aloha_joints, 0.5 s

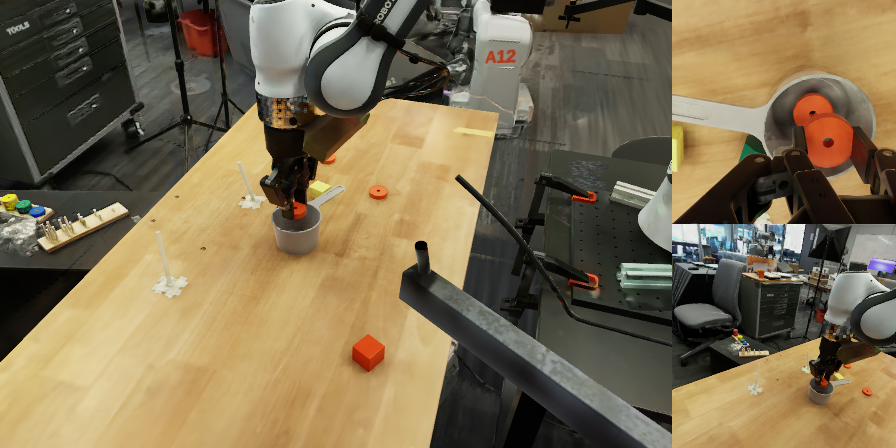R joints 4 38 8 -110 -9 147 28, 605 136 82, -1 0 -100, 17 99 0, 36. Camera 280 808 639, 27 -73 -62, -94 -35 0
[0.078, 0.661, 0.139, -1.912, -0.160, 2.558, 0.485, 0.40]

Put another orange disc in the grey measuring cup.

[0.083, 0.719, 0.127, -1.906, -0.170, 2.611, 0.486, 0.00]
